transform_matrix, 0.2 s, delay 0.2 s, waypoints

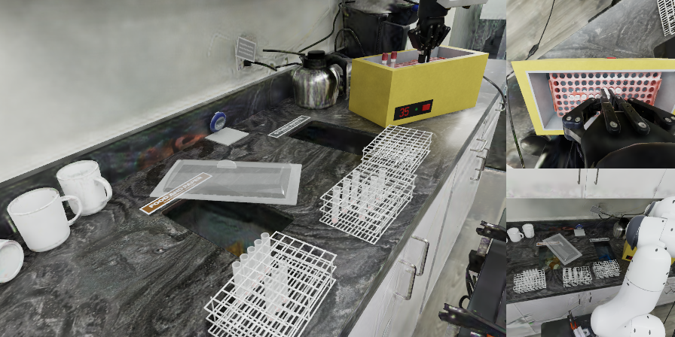R 539 -387 163, 0 0 -100, 38 93 0, 12. Camera 105 671 414, 66 -57 -49, -68 -73 -7
matrix: -0.925 0.379 0.002 0.539 0.379 0.925 -0.004 -0.387 -0.004 -0.003 -1.000 0.163; gripper: 0.012

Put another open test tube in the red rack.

matrix: -0.932 0.362 -0.002 0.543 0.362 0.932 -0.002 -0.388 0.001 -0.002 -1.000 0.158; gripper: 0.000
